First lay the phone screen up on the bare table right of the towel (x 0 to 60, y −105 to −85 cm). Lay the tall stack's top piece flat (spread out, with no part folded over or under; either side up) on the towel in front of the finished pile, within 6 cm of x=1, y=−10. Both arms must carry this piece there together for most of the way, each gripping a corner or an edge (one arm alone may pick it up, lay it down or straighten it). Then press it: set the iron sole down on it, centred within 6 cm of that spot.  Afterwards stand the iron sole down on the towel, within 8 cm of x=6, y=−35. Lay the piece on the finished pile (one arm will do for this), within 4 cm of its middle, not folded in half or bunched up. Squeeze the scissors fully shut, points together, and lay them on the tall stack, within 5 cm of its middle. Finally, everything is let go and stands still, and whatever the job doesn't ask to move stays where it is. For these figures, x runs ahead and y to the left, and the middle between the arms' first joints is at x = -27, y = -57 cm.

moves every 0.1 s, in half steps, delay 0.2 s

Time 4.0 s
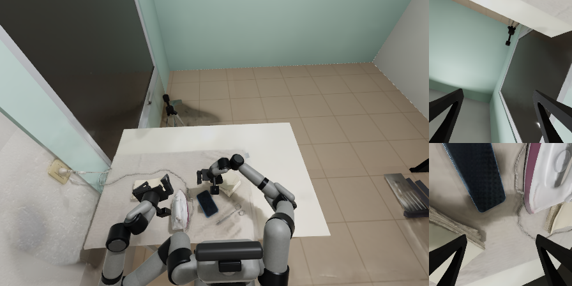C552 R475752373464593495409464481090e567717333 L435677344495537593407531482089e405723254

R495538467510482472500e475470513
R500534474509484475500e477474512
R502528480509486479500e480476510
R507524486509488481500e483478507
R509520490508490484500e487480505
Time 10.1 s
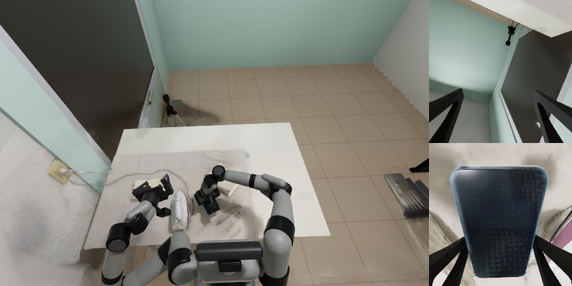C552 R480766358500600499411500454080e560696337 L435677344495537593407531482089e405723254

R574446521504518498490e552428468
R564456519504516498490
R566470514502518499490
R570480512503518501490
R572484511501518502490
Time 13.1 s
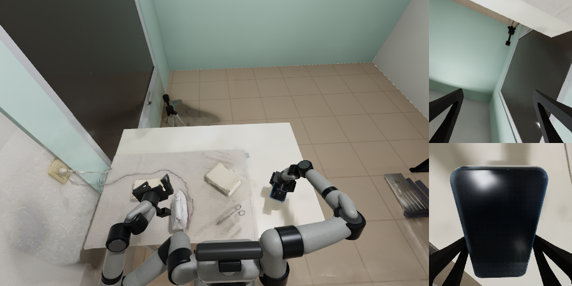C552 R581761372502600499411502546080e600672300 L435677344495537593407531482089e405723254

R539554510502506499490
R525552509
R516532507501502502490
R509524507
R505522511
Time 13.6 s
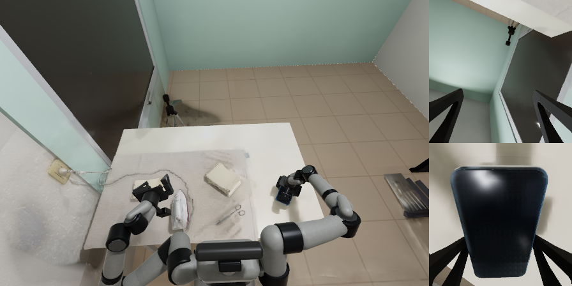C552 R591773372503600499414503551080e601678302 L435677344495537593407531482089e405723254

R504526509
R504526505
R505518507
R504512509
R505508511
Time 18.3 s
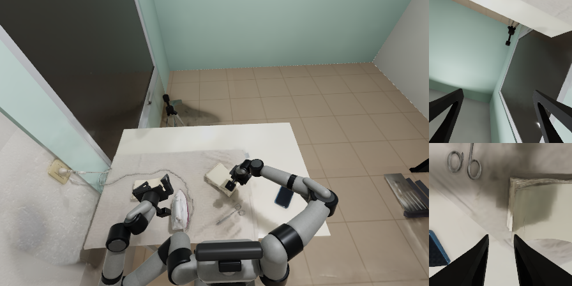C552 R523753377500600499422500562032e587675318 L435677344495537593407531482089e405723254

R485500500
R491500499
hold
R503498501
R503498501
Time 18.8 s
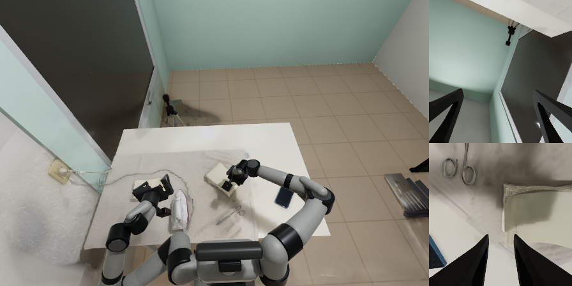C552 R519753377499600500421500562032e586675320 L435677344495537593407531482089e405723254

R503498501
hold
hold
hold
hold
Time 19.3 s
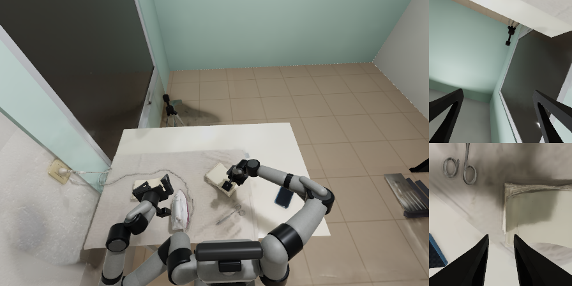C552 R519754377500600499422501562032e586675320 L435677344495537593407531482089e405723254

L498498501e500500500
L493494503502498495500e501502502
L484486504504498488500e500506504
L473480509504496479500e499508509
L463470511507494471500e500510511
L454466515508492466500e500512515
L444464517508492462500e499514520
L437462520510492457500e500516522
L427462522512490452500e501518523
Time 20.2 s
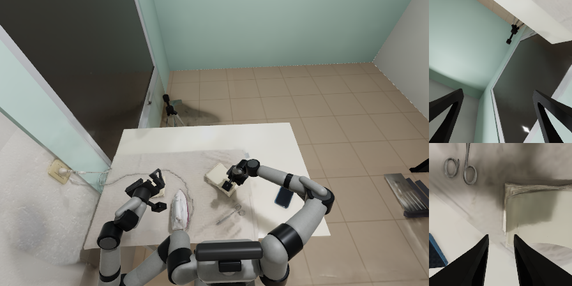C552 R519754377500600499422501562032e586675320 L428673347498535594414548480089e405724256

L417466525510490446500e501520528
L412472528510492442500e501520534
L405480533509492438500e503520538
L404490540508492436500e504520542
L402500547507492432500e505518548
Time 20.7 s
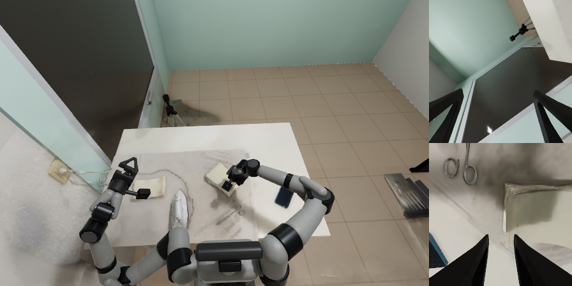C552 R519754377500600499422501562032e586675320 L408665354506528596449584479089e405729264

L406514556503494429500e506518552
L412528569500496426500e508516557
L425542581498500427500e510514561
L443554593494502429500e512512566
L463564604490502428500e516508569
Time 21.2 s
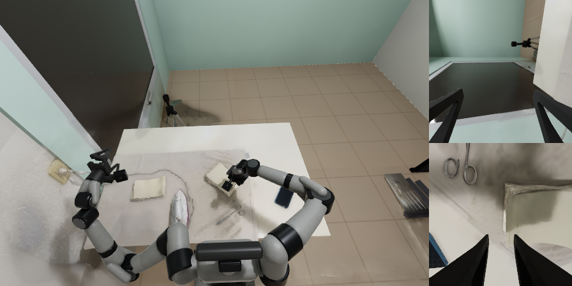C552 R519754377500600499422501562032e586675320 L385671370517521596508597477089e406733276

L487574616484506431500e517502573
L514580624479510433500e521498576
L545584631474512437500e524492579
L580584631470514443500e527488580
L609580628466516449500e530482578
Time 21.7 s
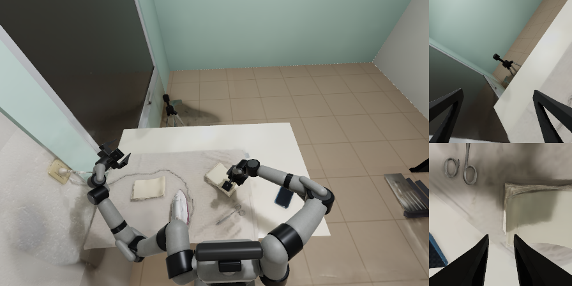C552 R519754377500600499422501562032e586675320 L380690395533521592556574463089e409734291

L634578620462520455500e533476579
L657574608461522462500e537470578
L676568592458522472500e539464575
L689564571456522482500e542460571
L691560549454522489500e545454566
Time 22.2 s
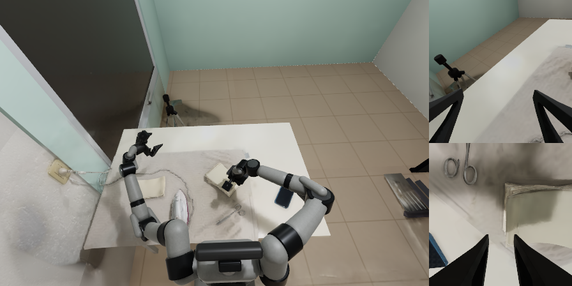C552 R519754377500600499422501562032e586675320 L415716428560533573570523432089e418728312

L687556529454522498500e548450563
L679556508456520508500e550448557
L668552489459518515500e549448551
L648550476461516521500e549446545
L622552465464512528500e551444540
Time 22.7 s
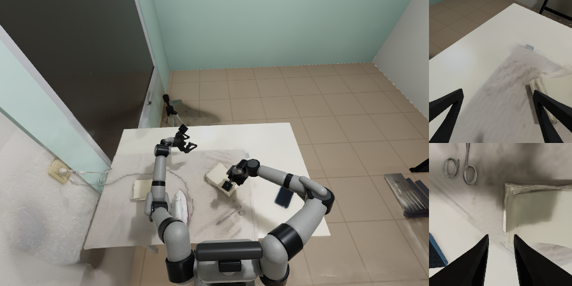C552 R519754377500600499422501562032e586675320 L462735435573556540555487418089e429718327

L599548457466510533500e551446533
L579542455472508537500e550446527
L559536454477504538500e549448523
L540532455480502541500e544452518
L519526462485500541500e543454515
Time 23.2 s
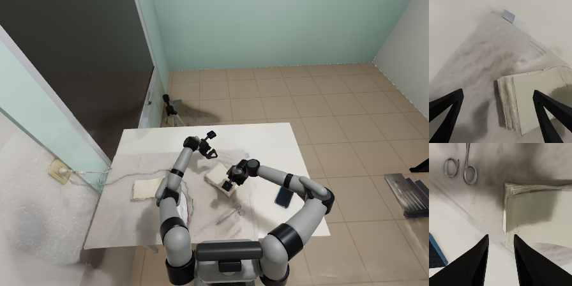C552 R519754377500600499422501562032e586675320 L489749424556582512553476419089e441705335

L507518465488500540500e539458510
L496510469492498538500e535462507
L487506475495496535500e532466504
L485502480498496531500e529468503
L481498486499496529500e527474502
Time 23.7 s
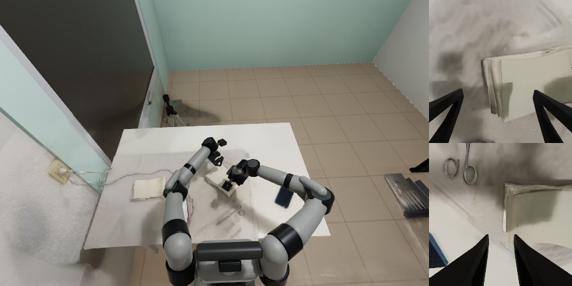C552 R519754377500600499422501562032e586675320 L491756414525597501560485422089e451695338

L483494490500496526500e522478502
L485492491501496519500e517482499
L491494493501498513500e511486500
L491496499502498510500e508492499
L494498500500498506500e506498500
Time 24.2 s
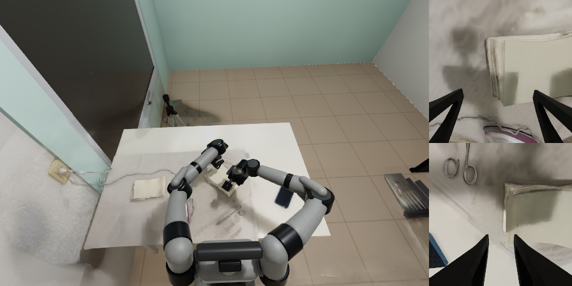C552 R519754377500600499422501562032e586675320 L488756410505600500565497424089e456690338

hold
hold
hold
hold
R496512510 L507512491500498500469
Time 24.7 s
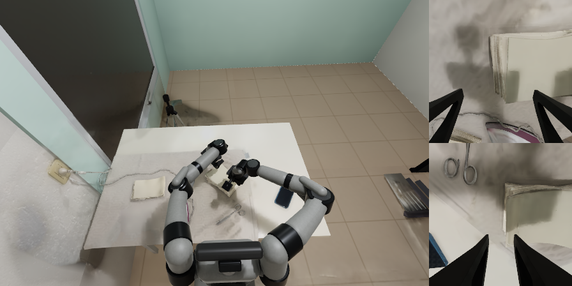C552 R519754377500600499422501562032e585676321 L486756411501600501565500424089e457690338

R491524521 L515524483500496500469
R489534520 L517536482500494500460
R489538511498496501500 L510536487498492501472
R492528506 L508522494500496500484
R495524504 L508516499
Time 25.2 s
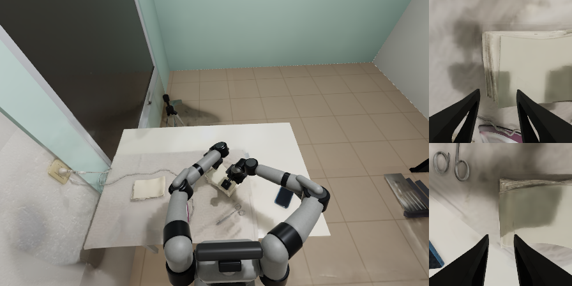C552 R519757380501600499422502563032e583678323 L488761407500600500568500427039e457693338

R496522502 L500516504
R496524502 L499518503e504502500
R496522502 L502516504e504498500
R496516502 L500508504
R497516499 L500504506
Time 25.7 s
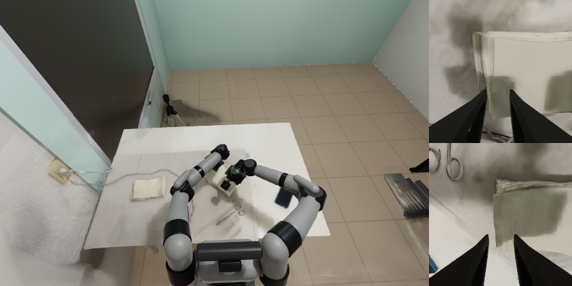C552 R518761381501600498422502562032e582681325 L489765406500600499569499428029e457696339

R497518499 L503510503
R499522498 L503514503
R497516499501498502468 L502512504502500499471
R497510499501498502468 L500504504502498499471
R497506499501498502482 L500500504502500499483
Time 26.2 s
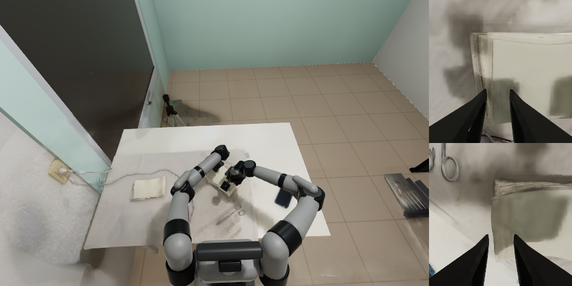C552 R518764382501600499422501562025e582682325 L489768406500600499569499427023e458697339

R497506499501498502492 L501502502500500500492e504494500
R497506499501498502492 L501502502500500500492
R499506498501500502492 L501500502502500499492
R501506497
R501504497
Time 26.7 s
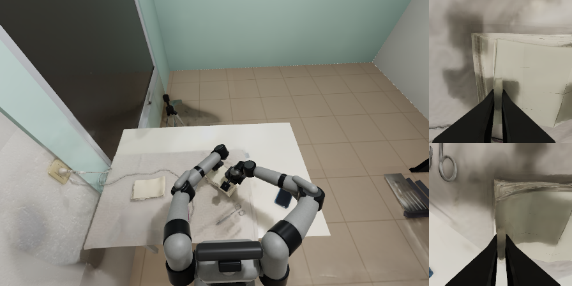C552 R517764382500600499421500562009e582683325 L489768407500600500570500428008e458697339

hold
hold
hold
hold
R500472496 L496470502
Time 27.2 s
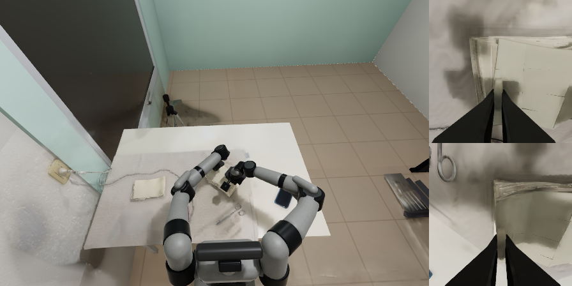C552 R517765382500600499421500562009e582683325 L490768407501600501569500427008e458697339

R500442496 L494440502
R487410495500498500493 L483410496
R474394495 L478396489503498501492
R448398489502494499493 L455402475501494502492
R435408484502492499493 L442414464501492502492
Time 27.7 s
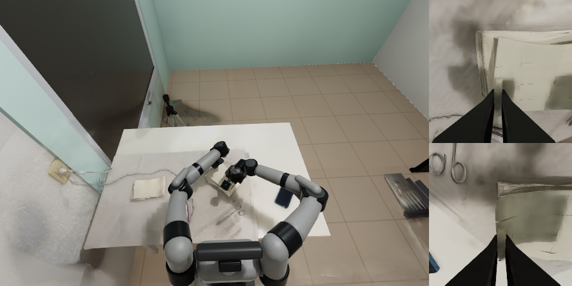C552 R518759380500600498421501562009e583680324 L489760406501600500569499428008e456692338

R430430477503492501493 L428434467504492505492
R436444477503492501493 L426448472503492503492
R448456478502494499493 L435464475502492504492
R446462475502494499493e468468507 L435472473502492504492
R442462474503494501493e466464506 L433472469501494502492
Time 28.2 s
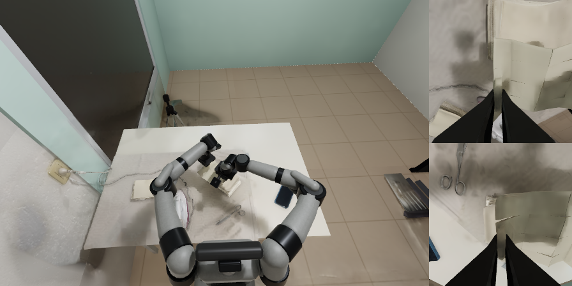C552 R503741376499600499418500557009e578672325 L477741397502600500573498431008e442675332

R441464479503492503493 L433474469501494502492
R441472477503494503493 L431480468501492502492
R440476475503494501493 L432482466501492502492e462460455
R438474471503492501493 L432486467499492503492e472454453
R439478473503492501493e460478508 L430480473502492504492
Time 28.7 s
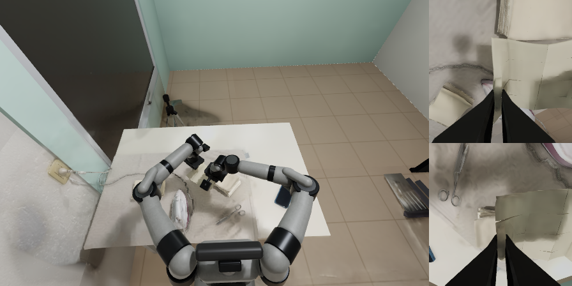C552 R490735370497600499415498553009e571668328 L462736389502600500576498435008e430669324

R439480473503492501493e457476507 L433480469503492501492
R441480477503492503493 L442490464499494498492
R441484477503494503493 L436492466500492500492e481462449
R441488477503494501493 L434492467500492500492e488458444
R440486475503494501493 L439484469502492499492
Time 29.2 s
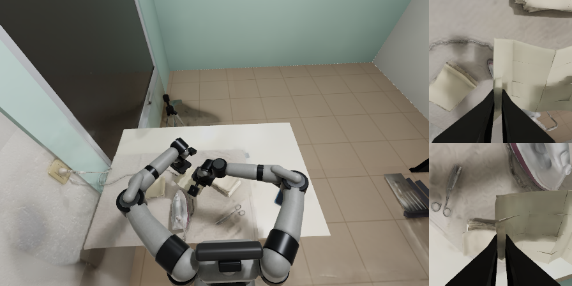C552 R475732363495600500412496547009e562666331 L446734381500600499580500440008e422662313

R441488477503494501493 L438484470504492498492
R438490476503494501493 L437494463500492500492
R440490475503492503493e451488503 L435498464500492500492
R440490475503492503493e451486501 L438498465500492500492e492480454
R437490478503492503493 L437498463500492500492e493478451
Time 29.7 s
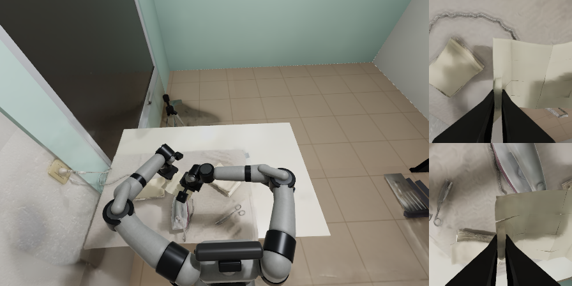C552 R461732356494600500409495541009e552667334 L431732373500600500584500446008e418656301

R440498475501492502493 L441494468502492499492
R440498475503494501493 L438494470502492499492
R439500473503494501493 L436502461500492500492
R439500473503492503493 L442504464500494500492
R440504475503492503493 L442506465500494500492
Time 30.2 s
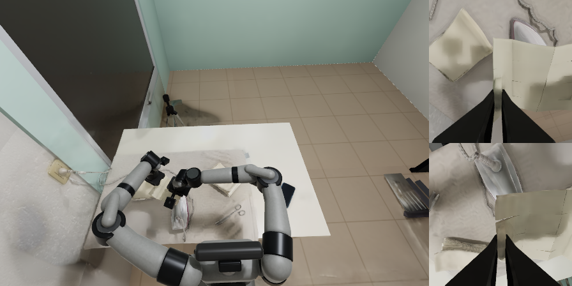C552 R449732351492600500407493536009e542667335 L417732366500600500587500451008e415653291

R439506478503494501493 L440508464499494498492
R440508475501494502493 L442510464499492498492
R441512472501494502493 L440512464500492500492
R439516473502494504493 L438516465502492499492
R442516474503494501493 L442518464499492498492
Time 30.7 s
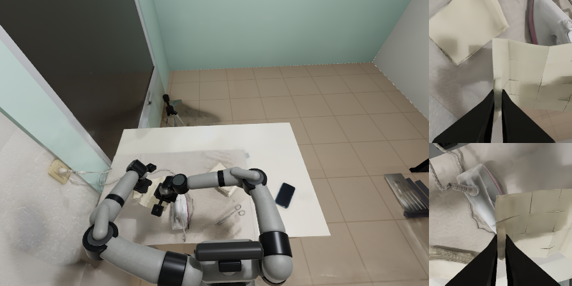C552 R433734344490600501405490529009e528669335 L401735356500600500590500457008e412654282

R443520472503492501493 L441524462499492498492
R441526472501492502493 L442532464499494498492
R445528473501492502493 L443534463498494501492
R448532474501494502493 L446540464498492501492
R448538474502494504493 L452546468497494499492
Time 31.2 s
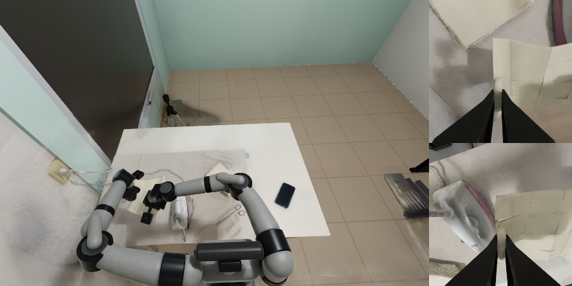C552 R421740339489599502404489525009e516673333 L388740350500600501592500461008e410655276

R451540477501494502493 L452546468498494501492
R456544477501492502493 L457554468498494501492
R459552480501494502493 L461560473
R466552481499494503493 L466562475497494499492
R472554484 L474566478497494499492
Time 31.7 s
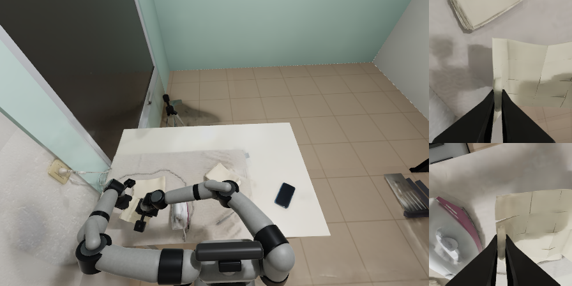C552 R409752333488599502403488519009e504680328 L376751342500600501594500466008e407659276

R478560488501496502493 L481572484
R484560492 L488568488500498500492
R489548494e492548497 L491560493
R495540493 L492548501
R502536495 L495540504
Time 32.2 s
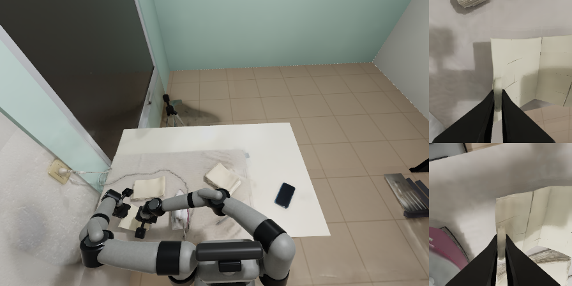C552 R404768331487599502402486515009e497689324 L370767337500600500596500470008e405664280

R506530500 L498530505
R505518502 L499520507
R508514503 L497514508
R510514504 L496512510
R510516504 L495514509
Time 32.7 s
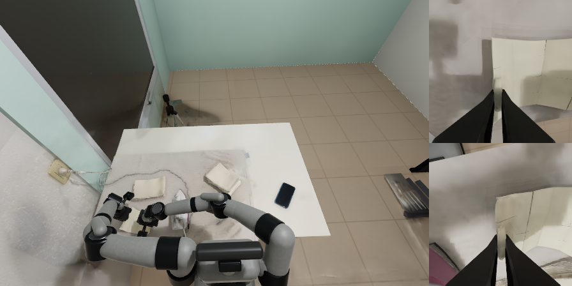C552 R404775329485599501402485515009e499699325 L369776337500600499596499471008e404668284

R509514505 L497514508
R507514506 L498512510
R507512506e511524506 L498512512
R505508507e513526505 L498508512
R509506501497502499523 L501502508500500500522
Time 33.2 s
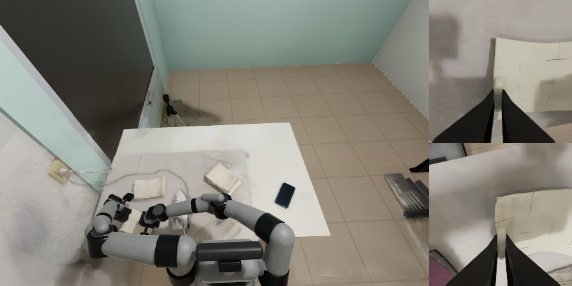C552 R405779329486599502402486514009e499701325 L367779337500600499596499471008e404670286

R507502501499500498523 L501498508500500500522
R506500504499500498518 L501498508502500499518
R504498505 L500498506
R504498505 L502498504
R503498503
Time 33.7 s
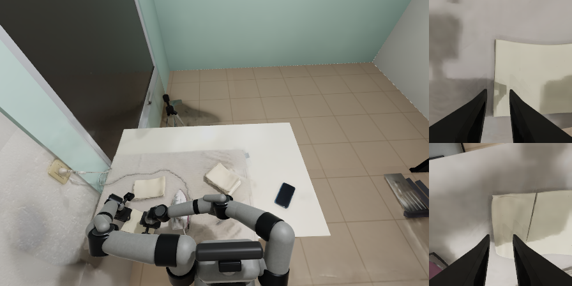C552 R406780329485599502402485514030e501705325 L367780338500600499596499471028e404671287

hold
hold
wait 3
R501458502 L500478500
R501416502 L500454500
R504396505502504499500 L504440500501510502500
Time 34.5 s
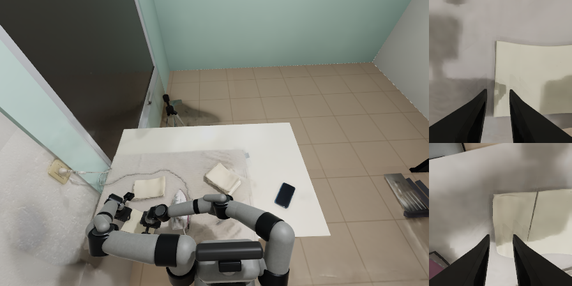C552 R406779329486599502402486515030e501704326 L367779338500600500596499471028e404670286

R510400502501506497500 L506440498499520503500
R521418509500510496500 L515454494498524501507
R524428510499512498500 L519460499498526501507
R522442506499512498500 L518470497499526498500
R526444506499512498500 L523472499499528498500
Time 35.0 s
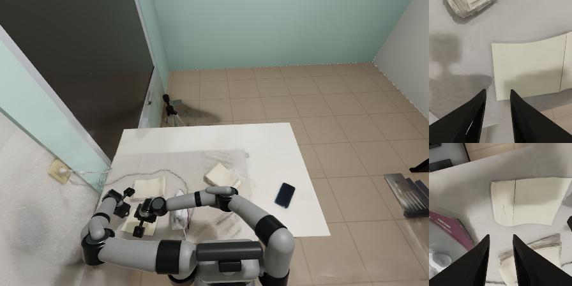C552 R408755329487599502403486519030e505695330 L370767340499600500591501458032e405664280

R535442507498512496500 L525472498498532501500
R531456507498510496500e521454509 L523480499498526501500
R539462510499512498500e527448508 L524482501500528500507
R547456513502514499500 L527482497500534500507
R534470510500510500500 L520488496497524499500
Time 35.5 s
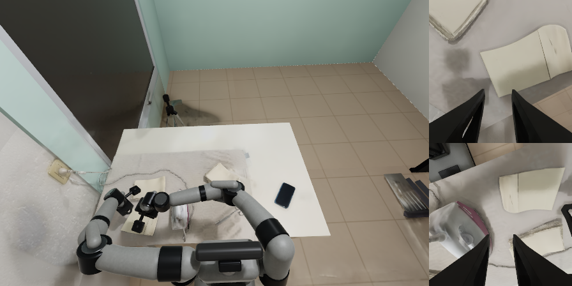C552 R415741330489599501405489528030e511688334 L376760341500600501578501437035e407661275

R542482513499512498500 L521486498498524501500
R558484510498514496500e546460507 L527486497498534501500
R572486511498516496505e557454507 L538484502499542498506
R569490521502518499505 L533484501500540500506
R568496517499516498500 L533488497498538501506
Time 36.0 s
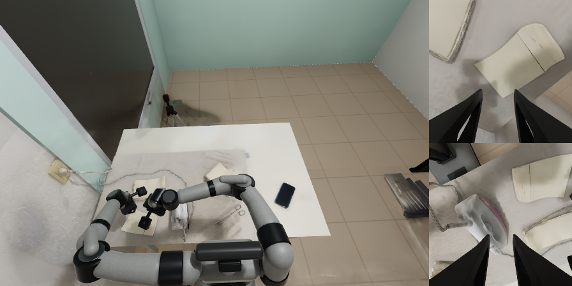C552 R427734331491600501408491538030e521680336 L382756343500600501558501419041e408659270

R567502516499516498500 L533490497497540499500
R566502514499518498500e554472499 L530490499497540499505
R566502512499518498500e552468496 L531492496498540501500
R563500517502516499500 L531492496498540501500
R564504514499516498500 L532494498498540501500
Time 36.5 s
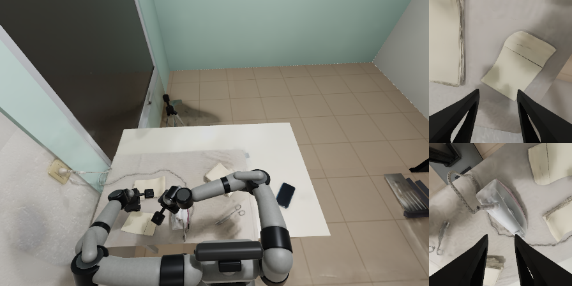C552 R441733334492600501413493549034e533675338 L390753344500600501530501404048e408658267

R564504513497516499500 L530494499496540502505
R564504513499516498500 L533496495496540502505
R564504513499516498500e552482489 L532496498496540502506
R564506513499518498500 L534496499498542501500
R563504515499518498500 L533496501498542501505
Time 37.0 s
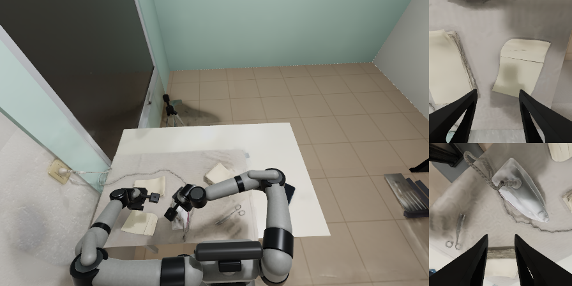C552 R459732336494600501420495560034e547671336 L398750345500600501492501400054e409657266

R563506511499516498500 L534494503498540501500
R566508512499516498500 L535494505498540501500
R566510512497516499500 L533492506501542502500
R566512512498516501505 L532490510503542501505
R566514512498516501505e555486471 L532490510501542502505
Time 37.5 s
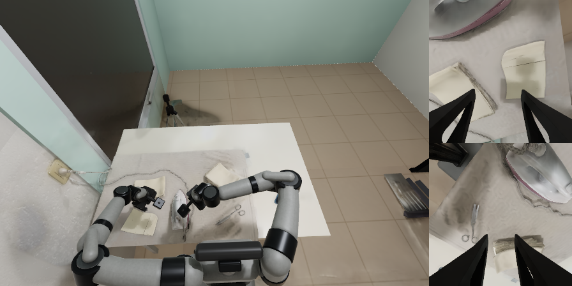C552 R474733339497600502429497570034e560668332 L407749345501600499458499409058e409656268

R568520508497516499500e553484467 L537490511500542500506
R568518513499516498500 L535490511500540500500
R566520512499514498500 L535492511503540501505
R567526511499512498500 L537492511503540501500
R565534510500512500500 L538492508500540500500
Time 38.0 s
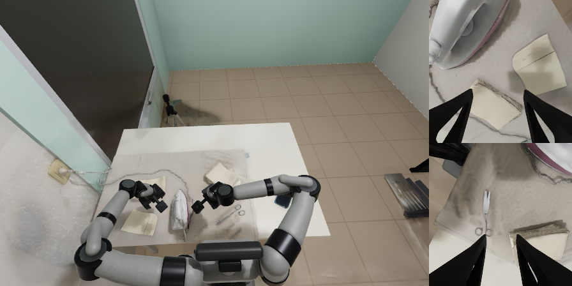C552 R491736341498600500438499579038e573666325 L415746347500600499429500430065e410655272

R565538510500512500500e540490460 L543490510500542500500
R540528507500508500500e518484471 L528496506500526500500
R536530509500508500500 L528496504500524500500
R538540519503510501500 L534496503500532500500
R540542512500510500500 L533494506500528500500
